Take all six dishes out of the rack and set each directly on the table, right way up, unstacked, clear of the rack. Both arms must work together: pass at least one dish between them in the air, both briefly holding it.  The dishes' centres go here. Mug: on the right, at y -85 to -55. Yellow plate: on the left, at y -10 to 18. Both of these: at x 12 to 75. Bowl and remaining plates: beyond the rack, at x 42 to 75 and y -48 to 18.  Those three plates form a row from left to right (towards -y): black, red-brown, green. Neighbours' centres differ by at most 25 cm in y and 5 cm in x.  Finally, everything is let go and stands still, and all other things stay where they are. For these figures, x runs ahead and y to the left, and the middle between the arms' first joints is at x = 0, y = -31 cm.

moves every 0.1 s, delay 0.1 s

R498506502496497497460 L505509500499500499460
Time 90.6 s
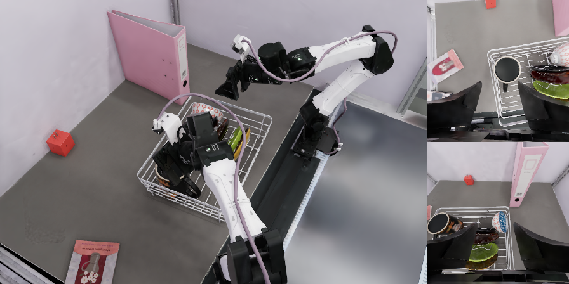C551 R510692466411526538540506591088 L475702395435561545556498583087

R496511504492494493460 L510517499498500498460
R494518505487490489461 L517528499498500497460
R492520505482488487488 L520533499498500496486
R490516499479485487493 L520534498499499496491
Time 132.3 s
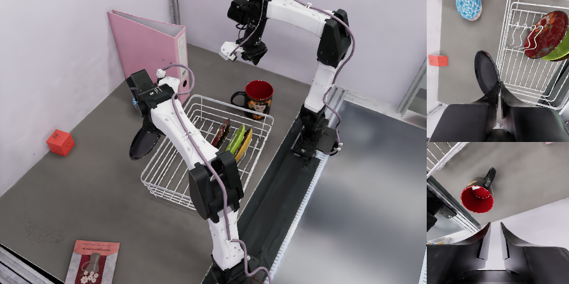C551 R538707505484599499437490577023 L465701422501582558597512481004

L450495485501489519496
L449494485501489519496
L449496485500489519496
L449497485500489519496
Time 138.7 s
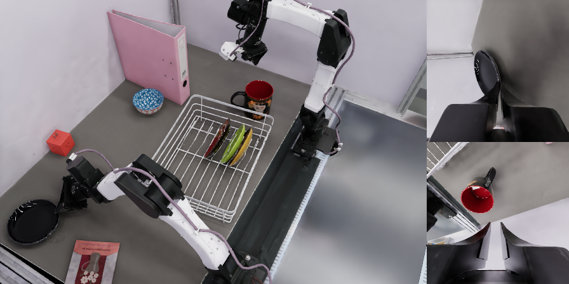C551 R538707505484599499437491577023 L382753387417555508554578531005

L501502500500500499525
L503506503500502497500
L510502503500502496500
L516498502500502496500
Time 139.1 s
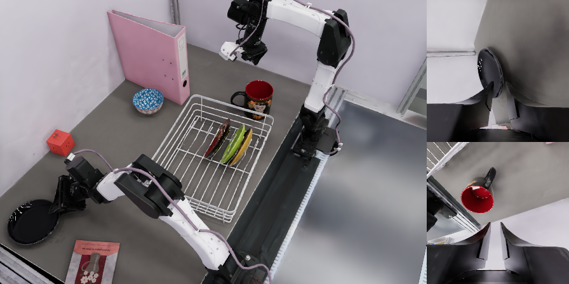C551 R538707505484599499437491577023 L381752385415553506552579532030

L526491501500502496500
L535482502500502496500
L542478508500503497500
L545475514501503498500
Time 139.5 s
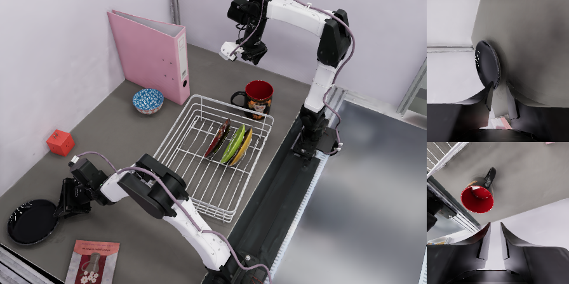C551 R538707505484599499437491577023 L387752382418556504555577532031

L543468522503505499494
L540461525505506500494
L536454528506507501500
L531446530508507502500
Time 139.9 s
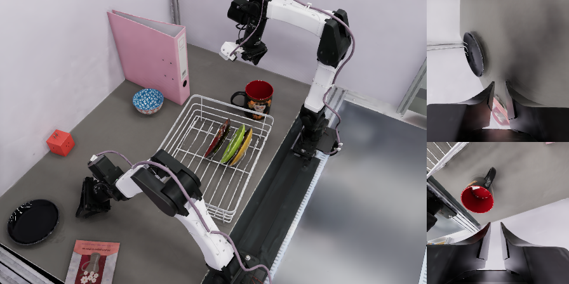C551 R538707505484599499437491577023 L403753383424565504563573526025

L527440535510509502500
L527441537510510501500
L529445537509511499500
L531448538509512497500
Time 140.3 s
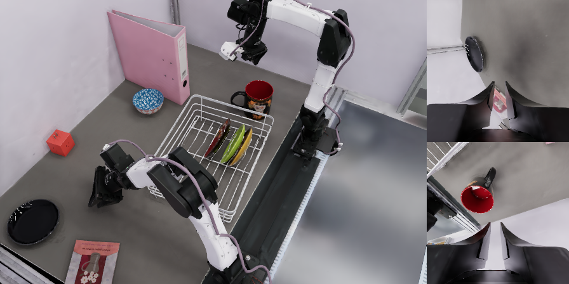C551 R538707505484599499437491577023 L413744389428569510569569524025

L531448540509512496500
L530445542510513496500
L528440545511513497500
L529439545511513497500
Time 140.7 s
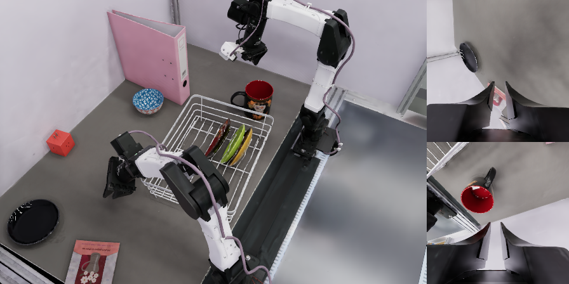C551 R538707505484599499437491577023 L425740394437576515578561516025

L531441545511513496500
L533443543511513495500
L535446542511514494500
L537448540510514493500
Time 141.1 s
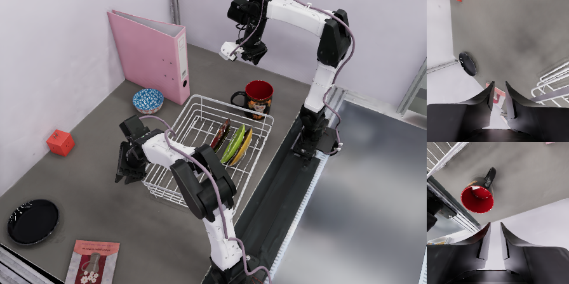C551 R538707505484599499437491577023 L435733403447582522585552509025

L540450539510514493500
L542452539510513492500
L544456538510513492500
L545459537510513491500
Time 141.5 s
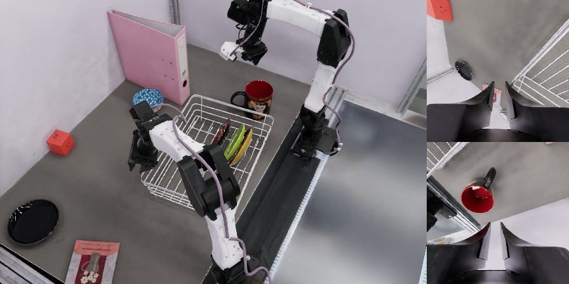C551 R538707505484599499437491577023 L446727409459587526591542500025

L547464536510513490500
L549468535509513489500
L548469535509513489500
L548471536508513489500
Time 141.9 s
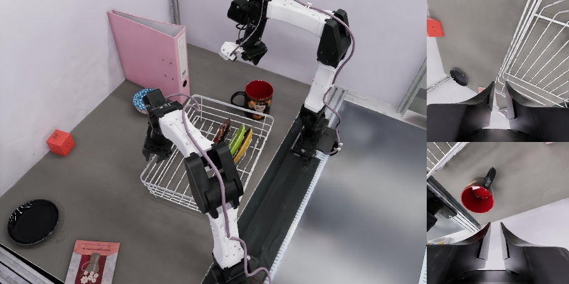C551 R538707505484599499437491577023 L459723415472591530595531491025

L548475536507513488500
L550479535507513488500
L551480533507513487500
L552479533507513487500
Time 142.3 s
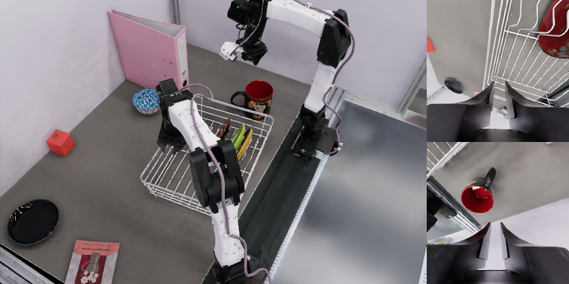C551 R538707505484599499437491577023 L472721421486594531596520482025

L551477534508513487500
L552478535508513487500
L553479533508513487500
L552479531508512487500
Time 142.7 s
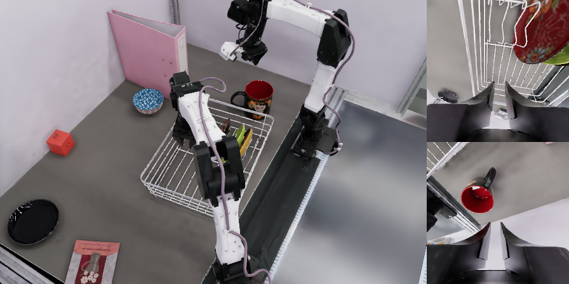C551 R538707505484599499437491577023 L485720427501595530596508473025

L541479527508510490500
L537479525508509491500
L533479524509508491500
L533479524509508492500
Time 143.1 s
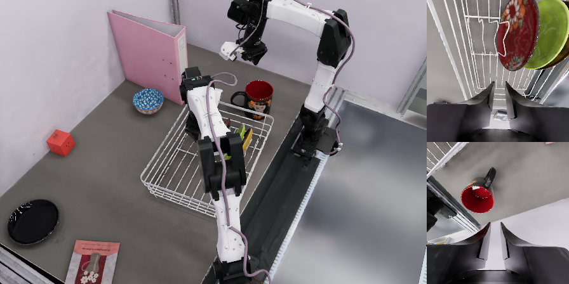C551 R538707505484599499437491577023 L496720430511595528594499467025

L532479524510508492500
L525479521510507494500
L522479521510507495500
L519479520510506495500
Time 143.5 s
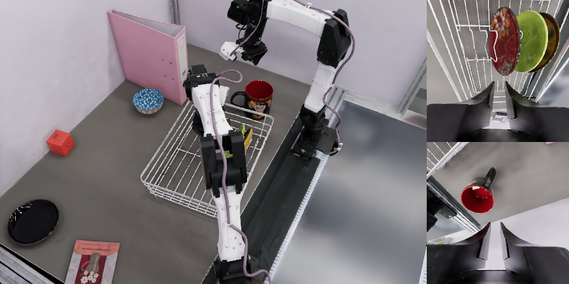C551 R538707505484599499437491577023 L501720432517595527593493463025

L520479521510506495500
L522479521510506495500
L522479520510506495500
L522479521510507495500
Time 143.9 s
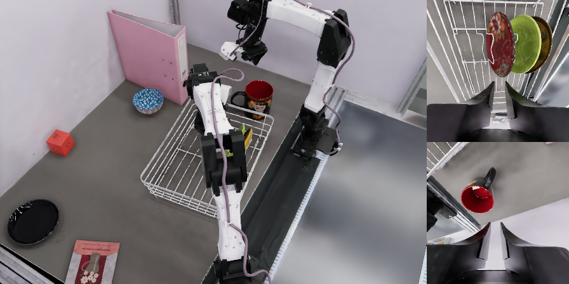C551 R538707505484599499437491577023 L504720433520594526592491462025

L520479519510506496500
L517480518510505496500
L514480517510505497500
L513480517510505497500
